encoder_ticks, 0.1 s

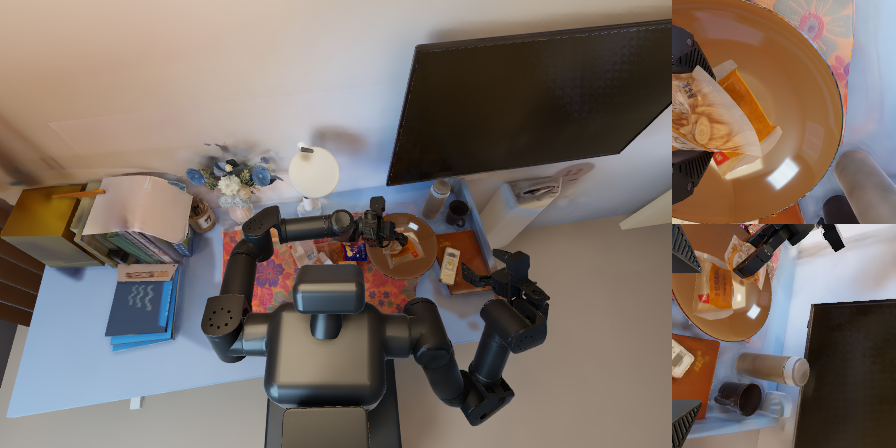R joints 25 -21 -76 -153 0 73 95, 271 -454 275, 76 30 -58, 38 -93 2, 108. L joints -76 4 -90 -86 150 12 63, 395 -235 104, 11 -39 -91, -17 -91 37, 62. Camera -154 -27 1282, 47 1 -88, 0 -100 -1
2334,1809,1186,306,2047,2879,3124,108,1179,2099,1025,1068,3758,2187,2765,62

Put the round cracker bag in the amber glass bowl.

2334,1809,1186,306,2047,2879,3124,108,1188,2096,1017,1080,3748,2189,2751,59
